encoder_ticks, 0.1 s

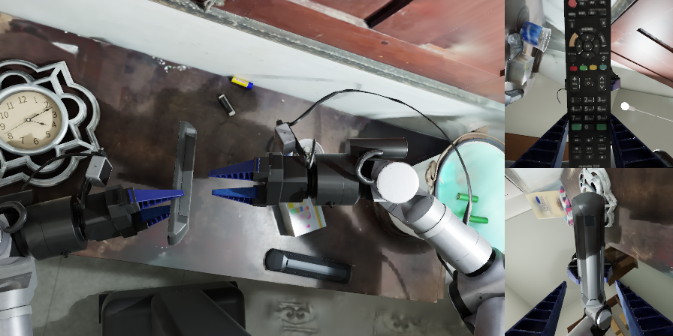R joints -39 -53 47 -101 -127 41 -57, 331 28 202, 8 94 -34, -40 -28 -87, 68. L joints -5 18 8 -79 118 89 78, 304 89 192, 25 -96 15, 39 24 89, 50. Camera 297 200 866, 8 -34 -94, -3 -94 33
1609,1444,2582,901,605,2516,1397,68,1994,2256,2142,1146,3395,3063,2934,50

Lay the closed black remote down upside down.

1606,1462,2584,919,605,2522,1385,68,1993,2262,2121,1159,3428,3056,2949,9
